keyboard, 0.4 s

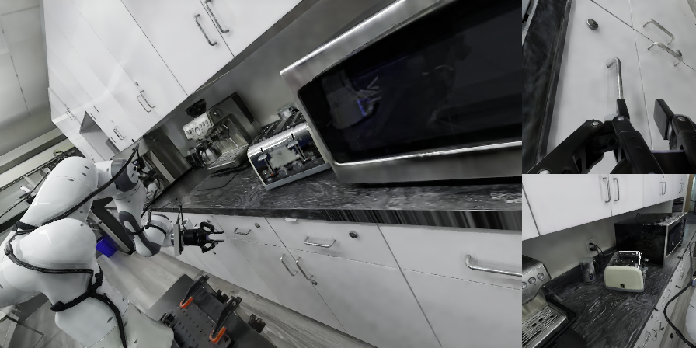R -501 476 932, 91 37 -20, -42 80 -42, 28. Camera 371, -20 32 93, 85 53 0

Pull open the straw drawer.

> w1
